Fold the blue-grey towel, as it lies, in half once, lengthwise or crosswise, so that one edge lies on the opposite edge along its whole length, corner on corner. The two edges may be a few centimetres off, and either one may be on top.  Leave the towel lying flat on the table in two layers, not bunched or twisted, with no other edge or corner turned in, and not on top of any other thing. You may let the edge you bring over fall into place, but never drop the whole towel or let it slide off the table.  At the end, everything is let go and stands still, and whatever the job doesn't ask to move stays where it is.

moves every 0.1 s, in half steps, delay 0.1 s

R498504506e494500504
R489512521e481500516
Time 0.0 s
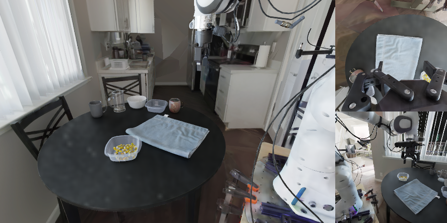C524 R543536449506600507455509411088e614454352

R476528544501502498500e456502534
R459550574e429506557
R446574605503502497500e403514584
R435600629e380528609
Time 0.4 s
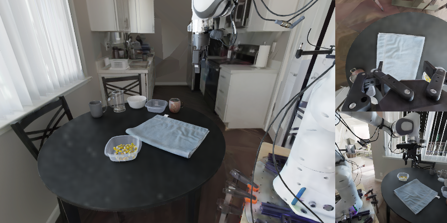C524 R540542455507599508454510412088e608455358

R428628645e369544630
R426654656498502499500e364564648
R431680660e370588661
R438702658495502502500e380608667
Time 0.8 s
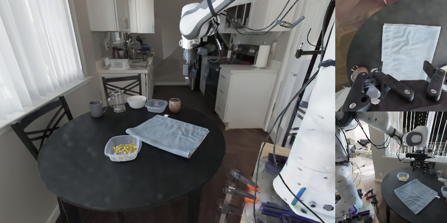C524 R531562473508599509453512413088e593461374

R448718649494500504500e397628668
R459726639493502506500e415642662
R468726621494502509500e435650649
R477716605494502510500e453652632
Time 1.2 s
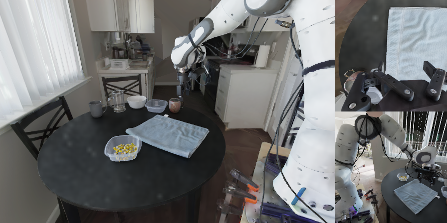C524 R527596491508599506451510413088e579477395

R484696586495502513500e469644613
R488668571495504513500e483630590
R488630556497504512500e492606568
R487584542498502510500e498576547
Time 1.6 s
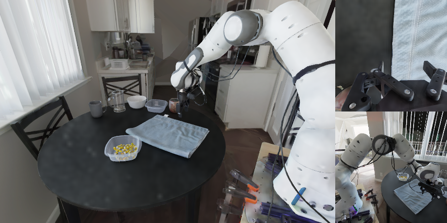C524 R529625499505600503448505415088e575494408

R483540532499500508500e501546529
R481510525500498506500
R484494519501498507500
R486492514500498506500
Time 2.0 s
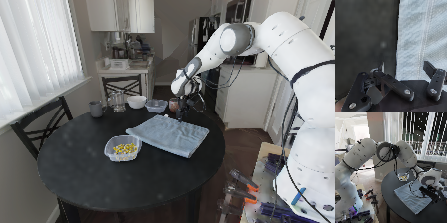C524 R528631502504600503448505415088e574501412

R489494511
R492496510
R494498509
R498500506
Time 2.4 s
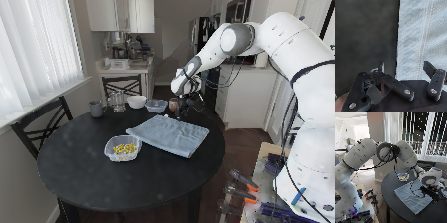C524 R527630503502600503448504415088e574501413

hold
hold
hold
hold
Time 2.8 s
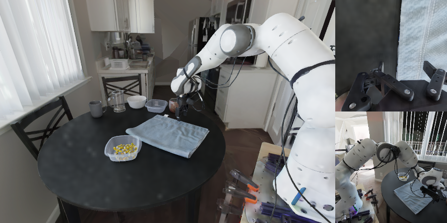C524 R526630504501600503448503415088e575502413

hold
hold
hold
R503508499501500498491
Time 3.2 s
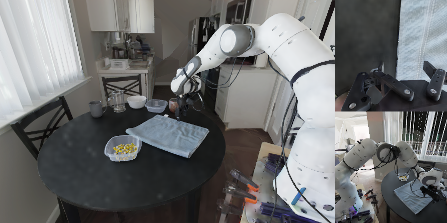C524 R526630503501600503448503414088e575502413

R504516502501500498491
R506522502501500498484
R504526506502500501492
R505524509502500501487
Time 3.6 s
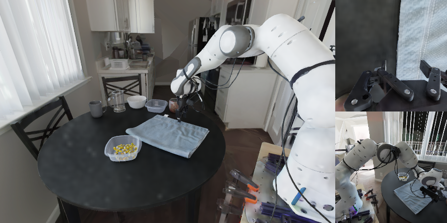C524 R527632503502600502448502414069e575503414

R504520510502500501494
R502514512504500502488
R500510511504500502494
R498506510504500502486
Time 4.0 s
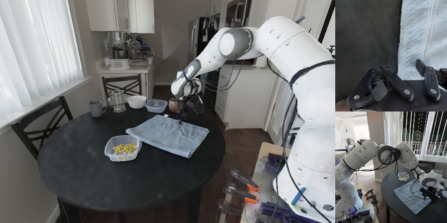C524 R527635503502600501448502415057e574504414

R498506510504500502491
R499506508504500502480
R501508507504500502488
R502508505504500502460
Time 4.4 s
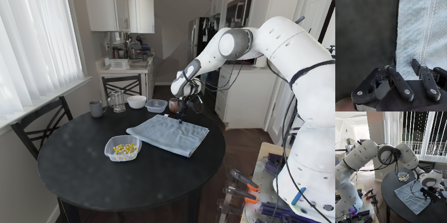C524 R527634504502600502448502415036e574505414

R505510504503500499464
R503510503503500499465
R503514499503500499474
R500514496501498498484
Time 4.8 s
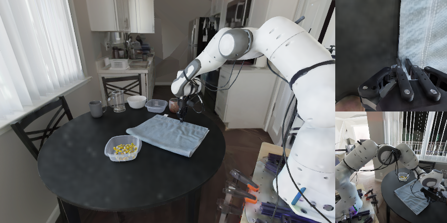C524 R527634505501600503448503415009e575505415

R499512493500498500491
R499510493500498500491
R499510493500500500491
R499492493
R497474490501500498491
R495452487
R492430482503500497491
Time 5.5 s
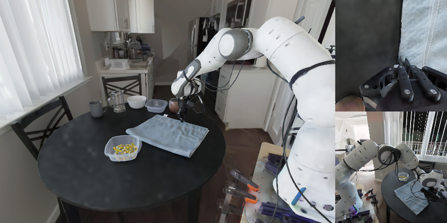C524 R527634505501600503448503415009e574504414

R490408472506500496491
R491392464507500494491
R500408468505502493491
R509430473503504493491
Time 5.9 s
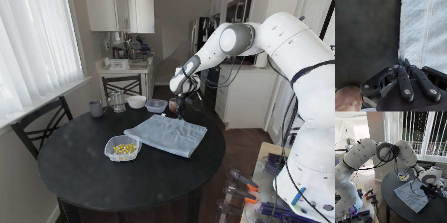C524 R523625503500600505450505413009e574500412

R519452480500506494491
R523468486500506494491
R522472488500506494491
R519470490500506494491
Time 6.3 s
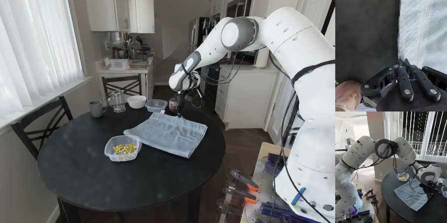C524 R523623501501600505450505414009e574496409

R515470491502504494491
R509474493
R505486493
R502496496
